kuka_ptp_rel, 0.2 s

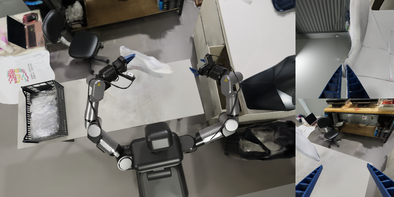R joints -89 -101 49 -70 55 -70 68, 499 -383 440, 72 43 -54, 45 -89 -11, 100. L joints 52 157 99 -52 -25 -50 37, 555 25 613, 52 -84 -18, -9 15 -98, 9. Camera 11 -3 1570, 27 -1 -96, -18 -98 -4

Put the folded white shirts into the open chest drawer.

R: PTP_REL {A1 -11.03, A2 1.31, A3 1.52, A4 -3.45, A5 -1.29, A6 -2.95, A7 4.46}
R: GRIP(101.0)
L: GRIP(0.0)
